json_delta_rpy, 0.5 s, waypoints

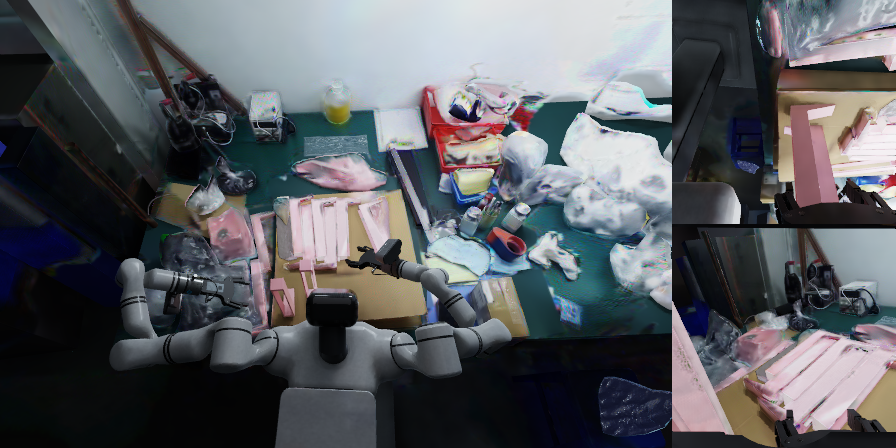R 385 -55 210, 47 73 -50, 78 -60 -15, 65. L 199 295 304, 8 -79 -61, 100 9 0, 65. Camera -183 -31 1358, 52 4 -85, 3 -100 -2

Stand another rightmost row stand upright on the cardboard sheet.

{"right": {"position": {"x": 112.5, "y": -81.8, "z": -23.8}, "rotation": {"roll": -19.7, "pitch": 6.1, "yaw": -29.6}, "grip": 1.00}, "left": {"position": {"x": 0.1, "y": 0.0, "z": 0.1}}}
